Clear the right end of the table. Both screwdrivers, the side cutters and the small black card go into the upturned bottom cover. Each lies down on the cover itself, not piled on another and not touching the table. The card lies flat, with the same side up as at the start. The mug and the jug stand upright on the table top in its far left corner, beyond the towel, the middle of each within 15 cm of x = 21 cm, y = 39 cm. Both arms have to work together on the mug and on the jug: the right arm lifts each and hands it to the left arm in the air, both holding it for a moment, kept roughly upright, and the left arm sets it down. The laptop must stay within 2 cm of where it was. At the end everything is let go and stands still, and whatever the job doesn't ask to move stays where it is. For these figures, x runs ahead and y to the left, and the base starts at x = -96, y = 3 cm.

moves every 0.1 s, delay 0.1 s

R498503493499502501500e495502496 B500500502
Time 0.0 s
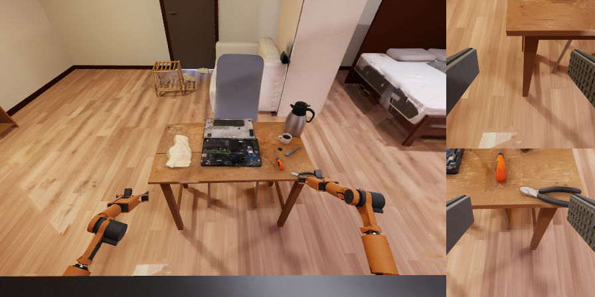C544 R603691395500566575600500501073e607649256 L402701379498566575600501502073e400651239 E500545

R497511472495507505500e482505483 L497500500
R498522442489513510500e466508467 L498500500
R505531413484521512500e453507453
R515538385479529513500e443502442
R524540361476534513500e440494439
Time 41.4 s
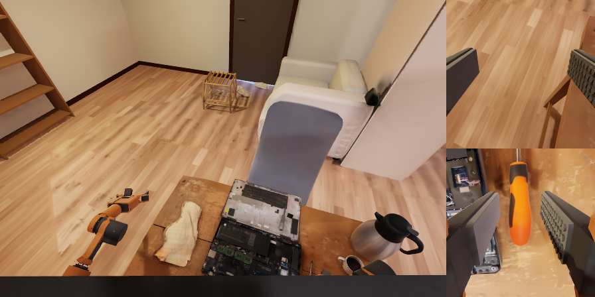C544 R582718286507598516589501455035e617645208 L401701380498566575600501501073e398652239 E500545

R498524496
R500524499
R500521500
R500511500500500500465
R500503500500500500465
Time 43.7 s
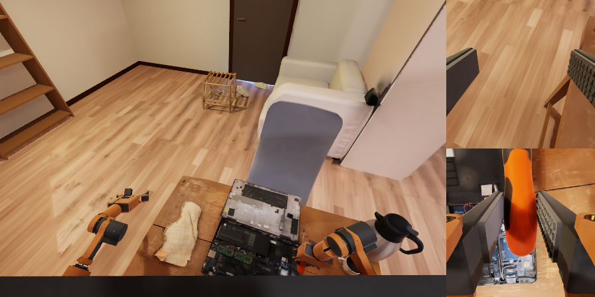C544 R575706306507599516592500460026e607651234 L401701380498566575600501501073e398652239 E500545

R493511534e489502525
R489514549501500501490e484501536
R486515558e481499545
R483515562e478496551
R480512564500499501490e476492553
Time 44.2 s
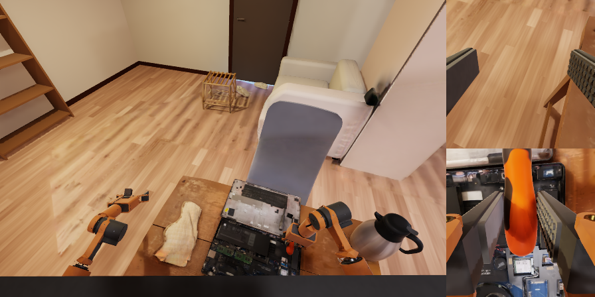C545 R569714325506599516592501460026e600651247 L401702377498566575600501501073e397652237 E500545

R480508560500498501490e476489551
R481504554501498500490e479487546
R483502545e482486539
R487501534500498499490e485488530
R492500520e491492518
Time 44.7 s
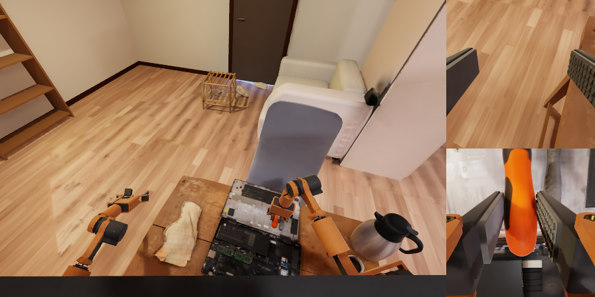C545 R560718352506599516593501462026e590646269 L401702377498566575600501501073e397652237 E500545

R496499508e497497507
R500499502
hold
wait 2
R500511500
R499522500
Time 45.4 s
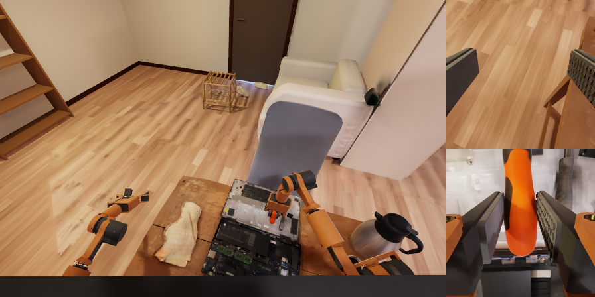C545 R559719356506599516593500463026e587644274 L401702377498566575600501501073e397652237 E500545

R499525500
R499525501
R499514500501499500516
R499503500501499500516
R500500500500500500515
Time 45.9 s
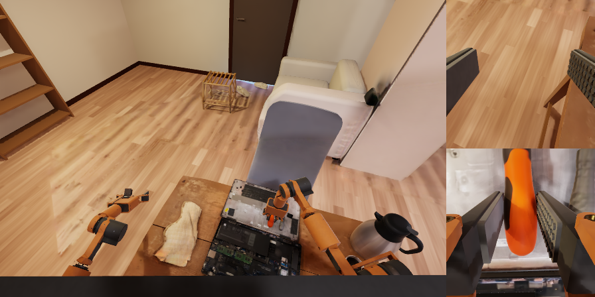C545 R558729356506598516593500464032e587644273 L401702377498566575600501501073e397652237 E500545

R500500500500500500505
hold
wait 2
R501487499
R501474498500501500500
R507468484500508500521
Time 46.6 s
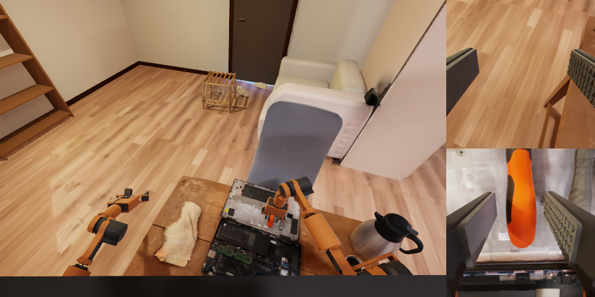C545 R558725355506598516593500464040e587645272 L400702377498566575600501501073e397652237 E500545

R514467471500513499521
R518471463500515498515
R518471462501516498500
R515476467500514498500
R512482473500511498500
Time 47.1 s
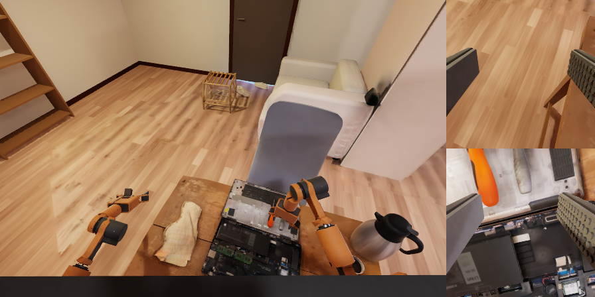C545 R565708340512598515582499442060e589648263 L401702377498566575600501501073e397652237 E500545

R506490486500505499500
R501498497
hold
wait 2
R499502497500502501500e499501495
R497506488501506503500e495504484
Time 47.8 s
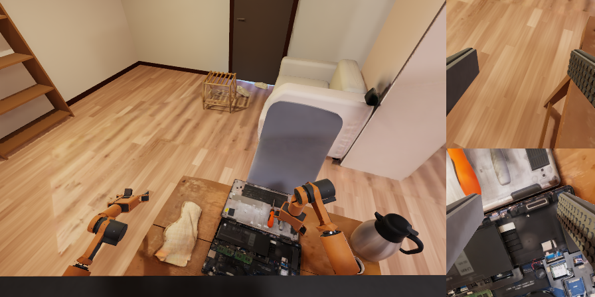C545 R568705335514598514577498436060e588650257 L401702377498566575600501501073e397652237 E500545

R495513477501512506500e490506469
R496519464500518508500e485507455
R501522453500524509500e481505443
R509524443499529508500e478501433
R520525432497532506500e476494427
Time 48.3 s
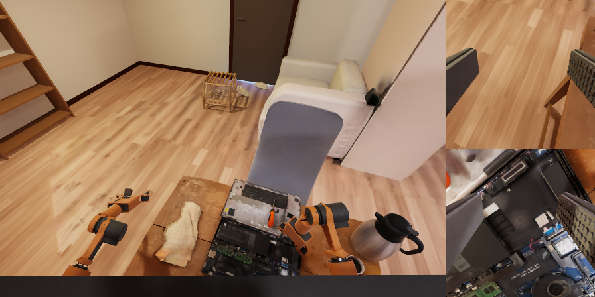C545 R568713319506599512552507415060e582651237 L401702377498566575600501501073e397652237 E500545

R531524422496535503500e476487424
R542521412496537499500e476480423
R551516404495537495500e476473426
R556509401494534492500e478469435
R559501399493531489500e480466442
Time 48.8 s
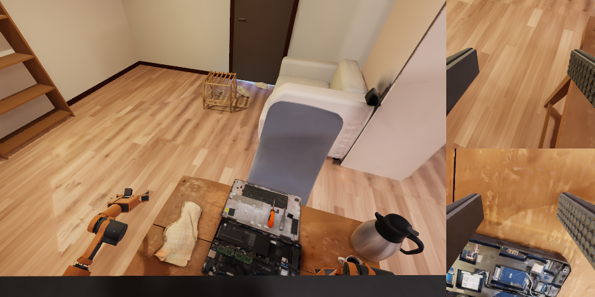C545 R589722276512599501487502401060e570642200 L401702377498566575600501501073e397652237 E500545

R556494405493527488500e483466452
R548489417494521488500e486470462
R536487436495515490500e490476472
R520491462497508494500e494486485
R508497486499503498500e497495495
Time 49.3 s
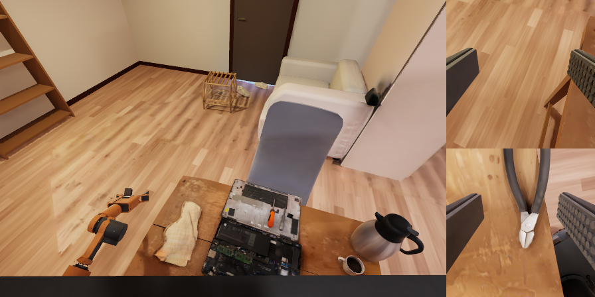C545 R614719235528594483450499414060e563627178 L401702377498566575600501501073e397652237 E500545

R501500497
hold
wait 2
R501504499502499503500
R501508498504498507500
R502516497505498510500e539495478
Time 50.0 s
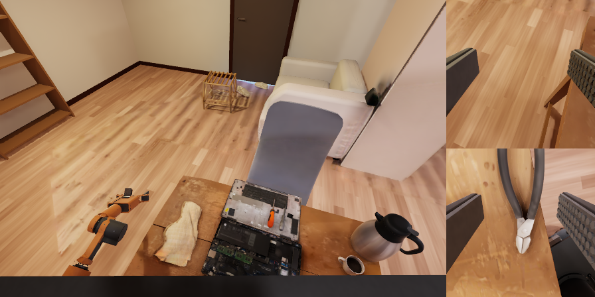C545 R614719234525596485448500414060e564626176 L401702377498566575600501501073e397652237 E500545

R502522497506498511500e545494477
R503524497503498506500
R501526498
R500515499500500500460
R501503500501500500460
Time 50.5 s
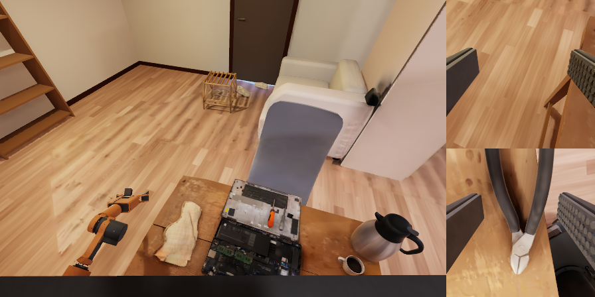C545 R615730232515598490450499413055e576625171 L401702377498566575600501501073e397652237 E500545

R500500500500500500460
R500500500500500500460
R500501500500500500460
R500500500500500500460
R501485503500499500490
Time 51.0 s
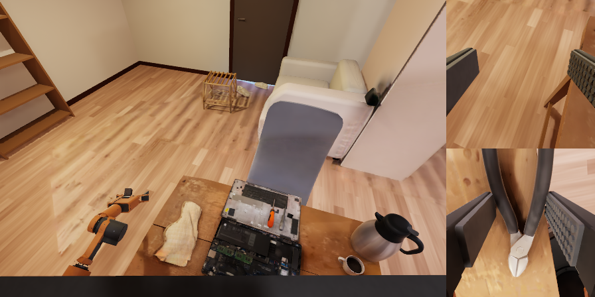C545 R616731232515598491450499413041e577625171 L401702377498566575600501501073e397652237 E500545

R502471505500498500490
R507467521500492500490e523506502
R512467536500486500490e536518513
R516467545501483499490
R516467544501483500490
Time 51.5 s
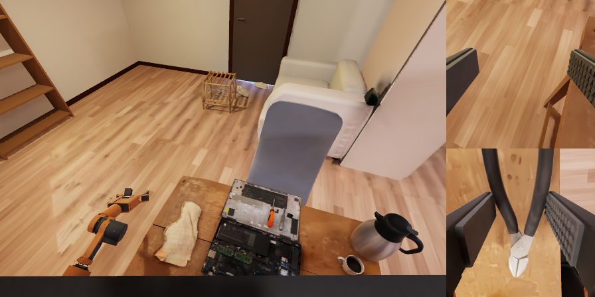C545 R619716242516598492464499407041e586629174 L401702377498566575600501501073e397652237 E500545

R516467545500483500490
R516468545500484499490
R516468546501484499490
R516467545501483500490
R513472539501486500490e542511543
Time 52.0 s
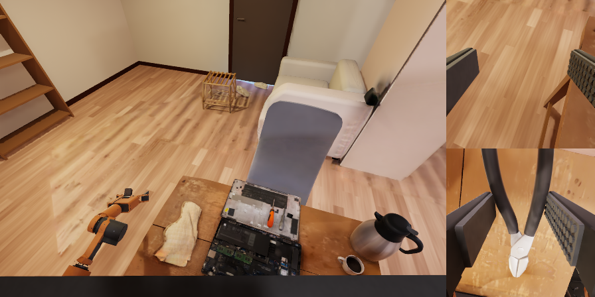C545 R627697267517599498498499400042e607641194 L401702377498566575600501501073e397652237 E500545

R511477532501489500490e536506537
R507488517500494500490
R503496506
hold
hold
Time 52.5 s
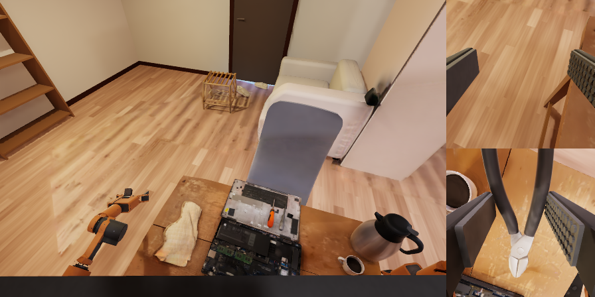C545 R630691276517598501508500400042e617644206 L401702377498566575600501501073e397652237 E500545

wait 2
R497503503e499501502
R489508512500497502490e496504508
R477515524501493505490e493507517
R464521536501491508490e489510526
R453524546501488509490e486512536
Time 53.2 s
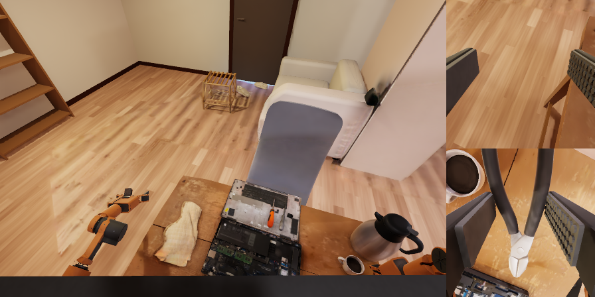C545 R623696282512599502514500401042e615646212 L401702377498566575600501501073e397652237 E500545

R443525554501485510490e484512543
R434524560502483510490e482511550
R428522564502480509490e480508554
R425519565502478507490e479504559
R424514565503478505490e479500562
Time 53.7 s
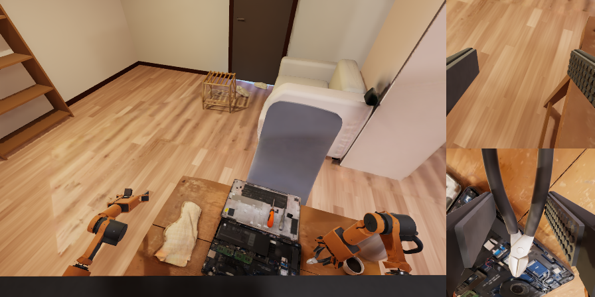C545 R590709312494600504544507411042e606651236 L400702377498566575600501501073e397652237 E500545

R426510563504477503490e479495562
R433507560504477500490e479490563
R442505556504478497490e480485562
R452502554504479495490e481481559
R464500552505481494490e483478554
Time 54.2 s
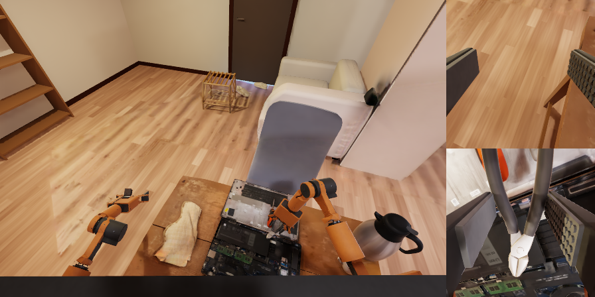C545 R556715342491599506577511437041e596647267 L400702377498566575600501501073e397652237 E500545

R475497549505484492490e485477548
R485495545505487491490e486476542
R492494541505489492490e488478535
R497494534504491493490e491481527
R501494524503494495490e494486519
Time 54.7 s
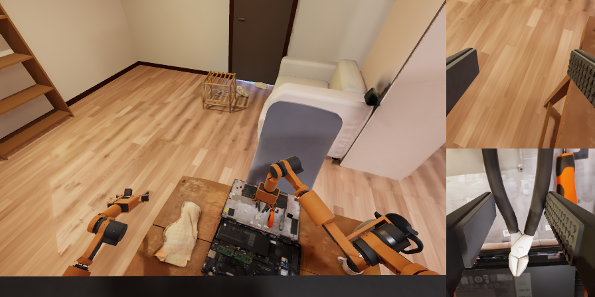C545 R546714365503599513591503460041e588636290 L400702377498566575600501502073e397652237 E500545

R501495516502497497490e497491511
R500498506e498496505
hold
hold
hold
